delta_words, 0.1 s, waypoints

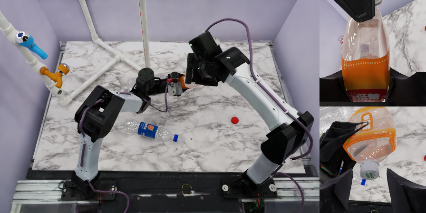R 136 709 508, -9 82 56, 99 13 -3, 59. L 120 795 565, 98 -3 17, 16 57 -80, 41. Camera 957, 0 87 49, 100 0 0

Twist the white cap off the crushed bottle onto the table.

R left 1 away 1 tipaway 0 open 1 L tipaway 0 close 41
